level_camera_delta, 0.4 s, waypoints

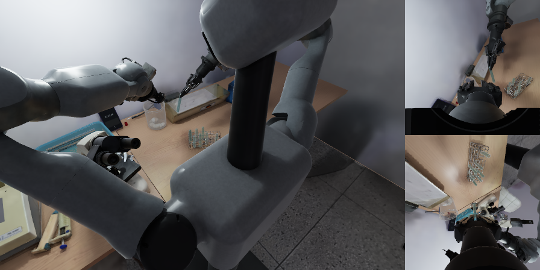R -95 499 783, -66 59 -46, 28 -38 -88, 10. L -176 482 752, 11 64 76, 84 35 -42, 28. Camera 733, 0 69 73, 100 0 0

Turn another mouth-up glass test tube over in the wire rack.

R547509491521467496490 L499499500511557569501
